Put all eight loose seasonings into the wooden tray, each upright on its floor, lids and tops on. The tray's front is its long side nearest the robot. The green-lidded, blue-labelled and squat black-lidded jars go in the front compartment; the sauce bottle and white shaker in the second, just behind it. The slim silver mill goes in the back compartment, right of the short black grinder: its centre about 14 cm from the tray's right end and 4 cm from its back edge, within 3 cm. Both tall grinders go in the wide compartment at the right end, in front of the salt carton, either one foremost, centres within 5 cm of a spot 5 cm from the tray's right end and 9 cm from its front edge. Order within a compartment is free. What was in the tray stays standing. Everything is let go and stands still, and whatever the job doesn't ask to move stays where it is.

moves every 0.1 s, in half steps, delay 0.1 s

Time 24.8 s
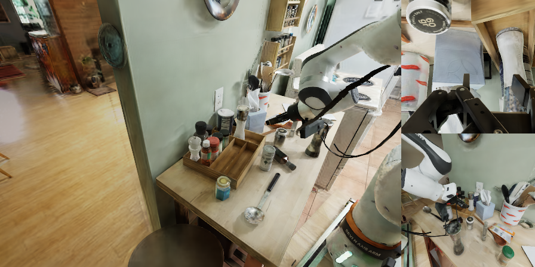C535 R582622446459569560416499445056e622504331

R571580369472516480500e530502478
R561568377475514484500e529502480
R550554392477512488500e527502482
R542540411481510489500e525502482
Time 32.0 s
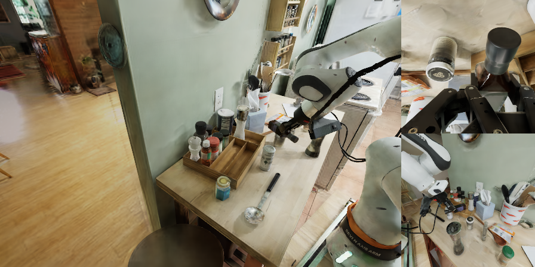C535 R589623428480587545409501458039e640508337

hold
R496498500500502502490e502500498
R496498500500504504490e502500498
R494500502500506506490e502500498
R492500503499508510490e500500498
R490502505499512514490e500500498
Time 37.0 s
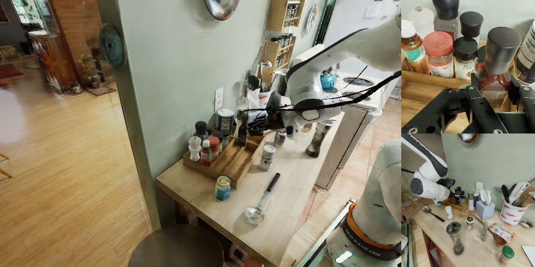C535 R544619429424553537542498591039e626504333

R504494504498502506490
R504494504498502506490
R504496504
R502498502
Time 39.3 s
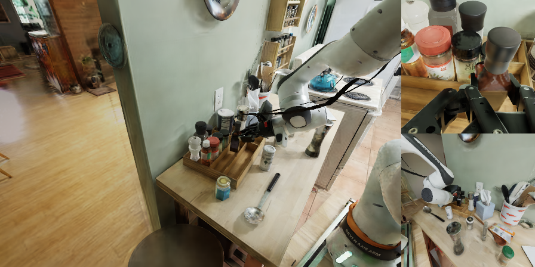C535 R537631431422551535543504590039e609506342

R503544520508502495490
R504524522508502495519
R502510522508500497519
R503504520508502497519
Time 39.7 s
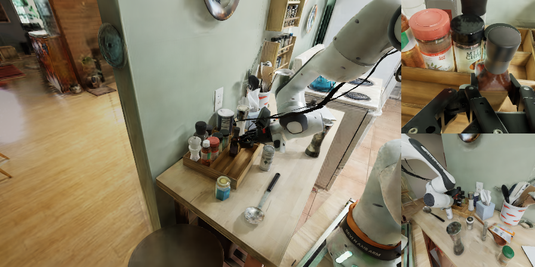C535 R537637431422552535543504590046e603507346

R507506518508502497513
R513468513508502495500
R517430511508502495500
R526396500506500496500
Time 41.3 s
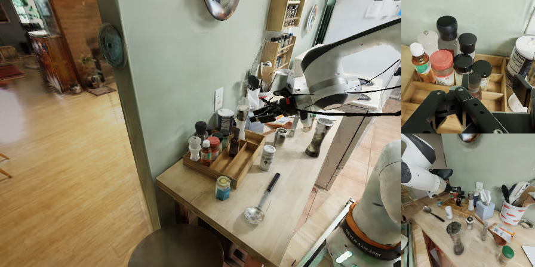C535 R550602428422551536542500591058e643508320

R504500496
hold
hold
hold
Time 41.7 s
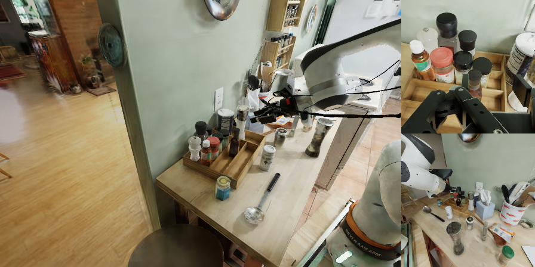C535 R551603427423552537543500590058e644508319

hold
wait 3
R500500506504500498500e496498502
R507498516512494493500e490496503
R516494531523486482500e480492503
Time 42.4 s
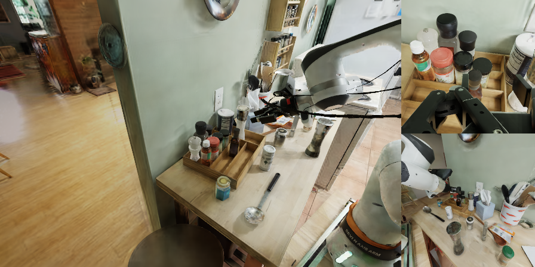C535 R551602427423552537543500590058e644509319

R528490552538478471500e466488504
R543488573551470460500e450484508
R554492588561460450500e433478515
R563498598566450439500e418476524
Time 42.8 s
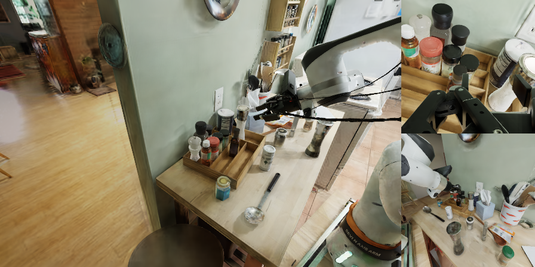C535 R556600432426555538531478592058e642508318

R570506603569442431500e408474535
R580516607567432423500e403476547
R590528606564426415500e402478559
R602538603558420410500e405482569
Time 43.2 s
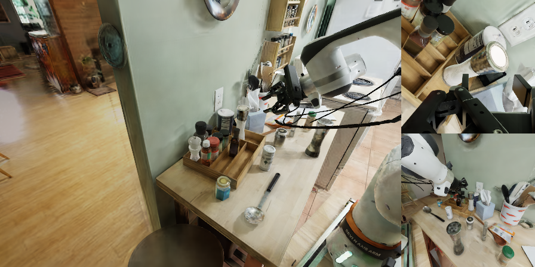C535 R568598446437565542492441581058e634506320

R611546598550414408500e409488579
R621554592539410407500e418492588
R628560585532408410500e429498595
R634564579522408412500e439504599
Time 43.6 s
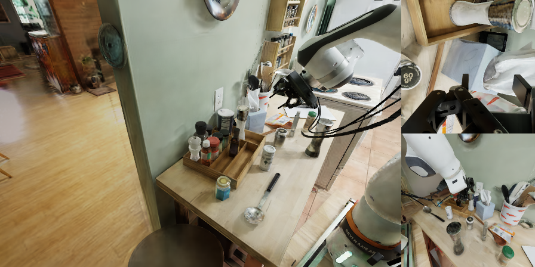C535 R586601459456580540436440548058e624504326

R635564568512410419500e449508600
R633564559505416425500e461512597
R626560549497422434500e471514592
R613556540492428442500e478516586
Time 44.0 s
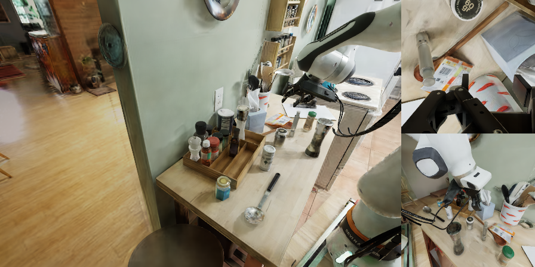C535 R607608467477591535404473510058e618504336

R596550531489438453500e485516575
R578542524489450465500e488514563
R553534516488464477500e492512551
R529526510489476487500e495510536
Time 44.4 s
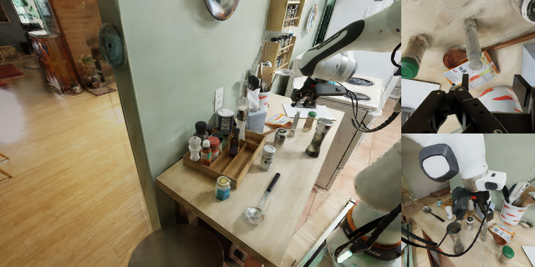C535 R621613471492595530401496484058e616505344

R515520507491484493500
R508516503492488497500
R506516502492488497500
R506516500492490497500
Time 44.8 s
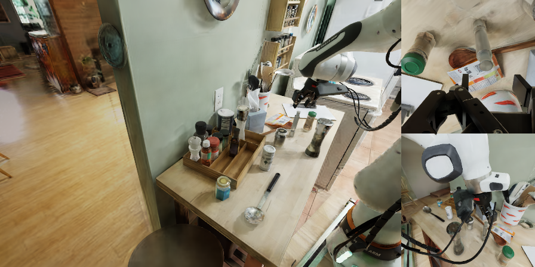C535 R623614472494596529402500479058e616506346

R506516500492490499500
R506514502494492498500
R504510504496496500500
R500506504
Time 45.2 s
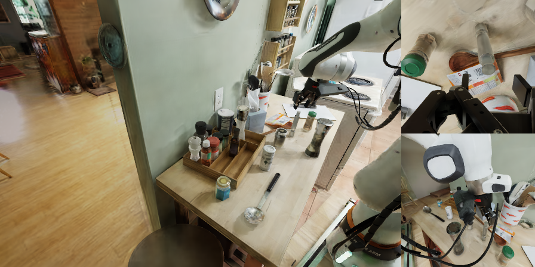C535 R624615472494596526403501476058e616506347

R496502502
R494498500
R496498498
R498498498
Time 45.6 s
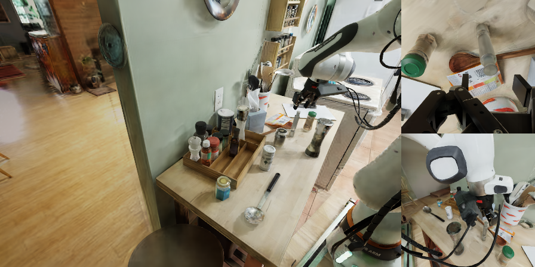C535 R624616473494597525403500475058e616507349

hold
hold
hold
hold
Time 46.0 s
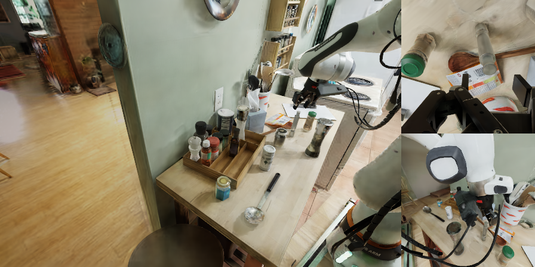C535 R624616473494597525403500475058e616507349

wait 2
R500526496
R498552494
R500578496
R502596502
R502584506
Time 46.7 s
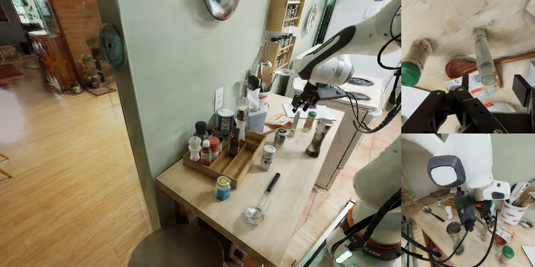C535 R624622471492597524403498475058e615507351

R503564508
R503538508
R503520508
R503510508
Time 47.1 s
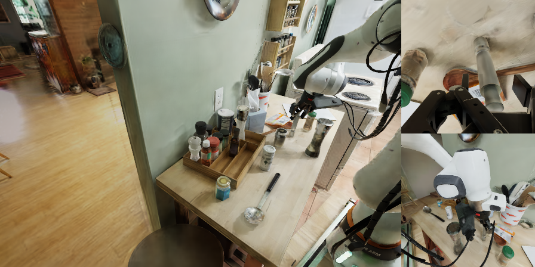C535 R624631471492597523403498475058e614509356

R502506506
R502506506504500498460
R502506506504500498460
R502506506504500498460
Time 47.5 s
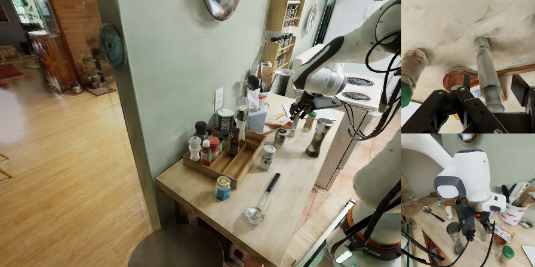C535 R624631472493597524403499475045e614509356

R502506504504500498460
R502506502502500498465
R500504500500500498474
R502504498500500498475
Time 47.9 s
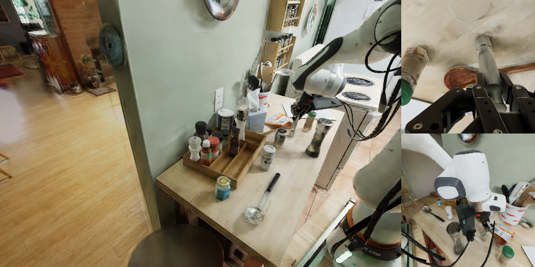C535 R624632472493597525403500475025e613510357

R502504498500500498475
R502504498
R502504498
R502504498
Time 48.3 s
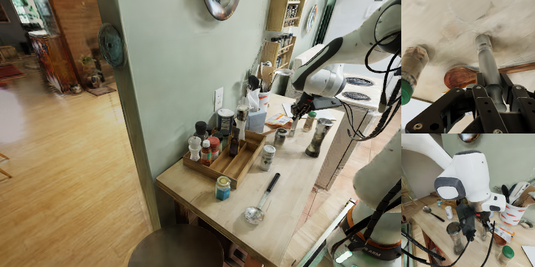C535 R624632472493596526403500475025e614509356

R502504498
R500456498
R500410496
R490362497
R480324495498504504490
R481352493500504506490
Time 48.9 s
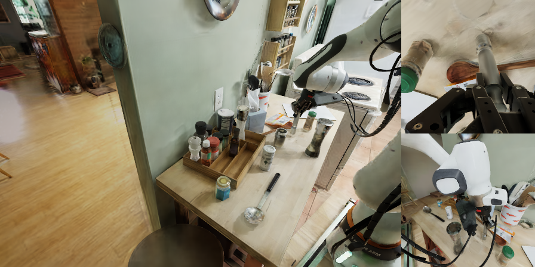C535 R624624473496597525404503473025e614508353

R473352488500504506490
R465356484498504504490
R449344484496506504490
R435332485498506504490
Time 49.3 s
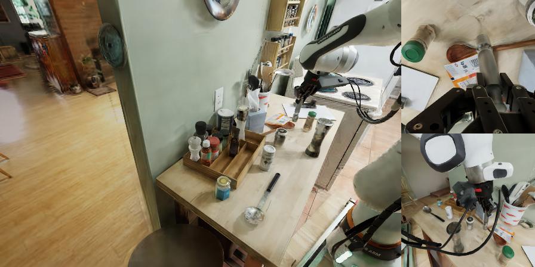C535 R620605472495596526404502473025e616505343

R449370488498504504490
R445372484
R441372482496504502490
R426360481496506500490
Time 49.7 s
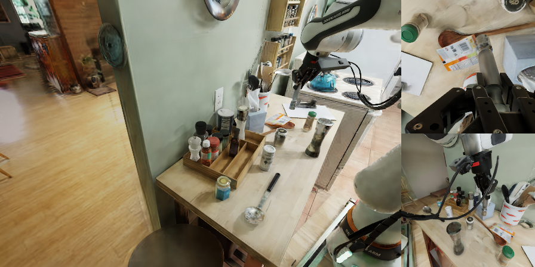C535 R612587471494596526404501473025e617504336

R414348480498506500490
R406346479
R404348477
R434388481496506502490
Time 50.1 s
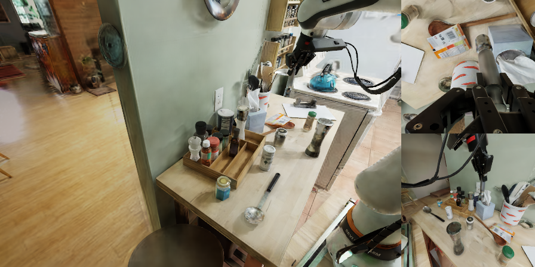C535 R599569469494596526404501473025e617504333

R465426486496506502490
R491460491496506500490
R502474494496506500490
R502478494
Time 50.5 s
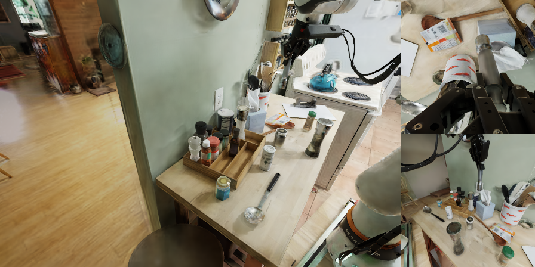C535 R592560468493596526404501474025e616504332

R500478496
R500484498
R500492500
hold
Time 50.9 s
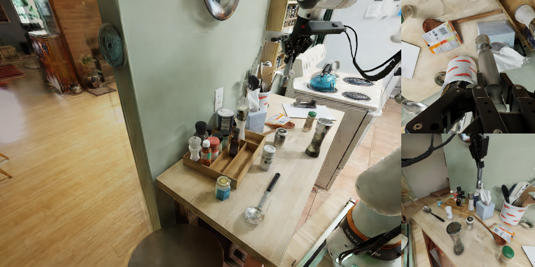C535 R593557467494597525403500476025e616504332

hold
hold
hold
hold
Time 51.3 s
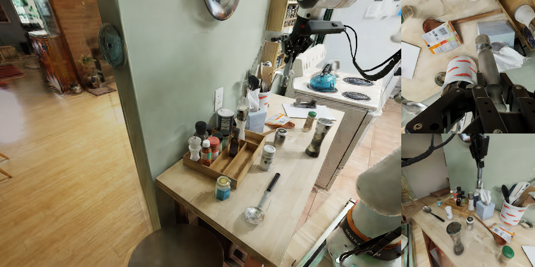C535 R593557467494597525403500476025e616504332

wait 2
R454512505502486500490e493500511
R340548509502454498490e473504538
R197596500502416498490e443512572
R233588501500426500490e447512568
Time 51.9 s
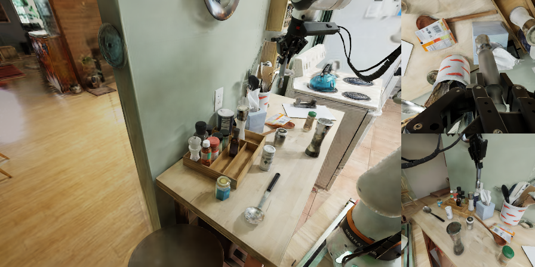C535 R576561467492597524408502460025e613504335

R177618471500412502490e428522581
R292580483500436504490e448516558
R268586454500428506490e440522554
R304570450501436508490e447520542
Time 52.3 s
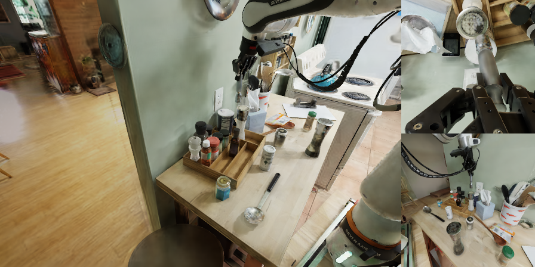C535 R537576461486597518427502432025e605506343

R361546464501454508490e462514529
R427522485503474508490
R480502507502486506490
R503492516502492506490
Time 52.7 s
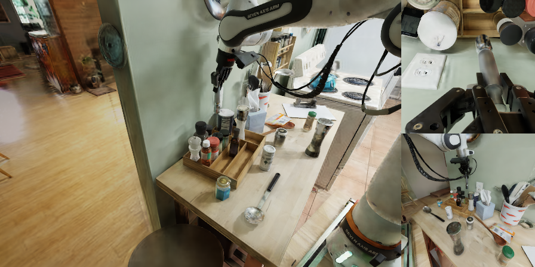C535 R516584454482597514442501418025e599509348

R503492512500494506490
R498496506500494506490
R496498502500496506490
hold
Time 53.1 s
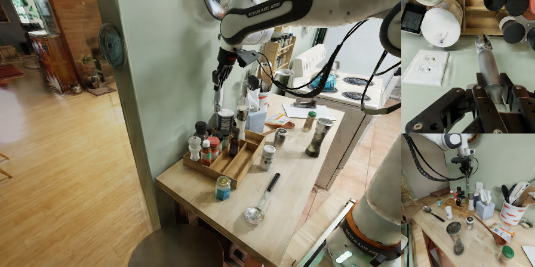C535 R517583456480597514444500417025e599509348

hold
hold
R502504498
R502504498
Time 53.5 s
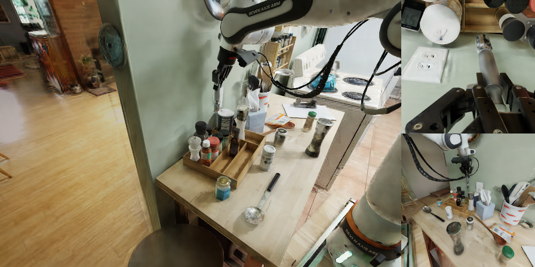C535 R516583456478597514445500417025e599509348

R502504496
R500504496
hold
hold
